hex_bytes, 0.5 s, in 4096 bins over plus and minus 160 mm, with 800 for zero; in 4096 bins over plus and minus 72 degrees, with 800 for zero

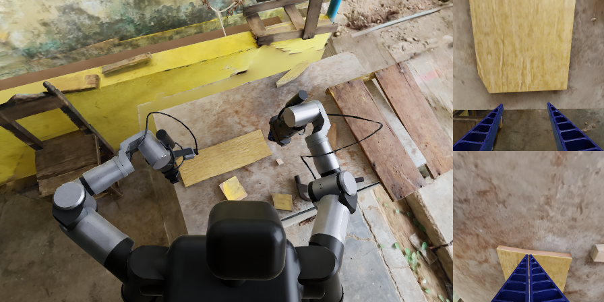R 169 1102 502, -22 96 15, 34 22 -91, 4. L -223 1102 355, 14 99 6, 36 0 -93, 66. Camera 1140, -1 93 37, 100 1 0

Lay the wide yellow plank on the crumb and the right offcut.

7EE8378F48017FE806F9B80F8008F88008008005E4
